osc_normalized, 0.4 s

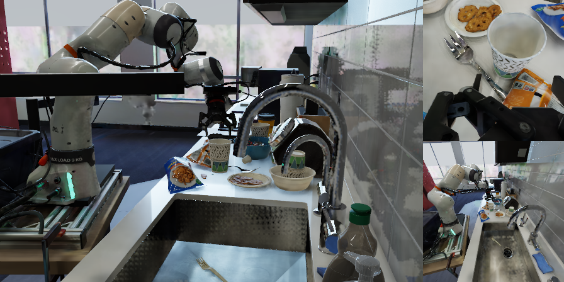R 429 391 288, 5 -72 -69, -100 -9 2, 88. Camera 370 -1110 629, 2 97 -23, 100 -2 0

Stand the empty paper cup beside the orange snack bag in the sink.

[0.014, -0.188, -0.176, 0.003, -0.001, 0.005, -0.99]
